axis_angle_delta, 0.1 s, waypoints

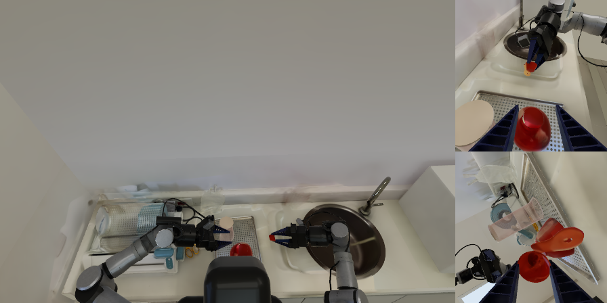R 393 -211 103, 22 92 -31, -44 -19 -88, 37. L 356 -2 204, 11 -93 -35, -98 -17 13, 49. Camera -86 -21 1191, 69 1 -72, -2 -100 -3

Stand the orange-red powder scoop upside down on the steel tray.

right position: -0.9 4.6 1.1; rotation: 0.95 -0.12 0.29 9.4; gripper: 0.0
left position: 0.1 0.1 0.0; rotation: 0.87 -0.29 -0.41 0.9; gripper: 4.8
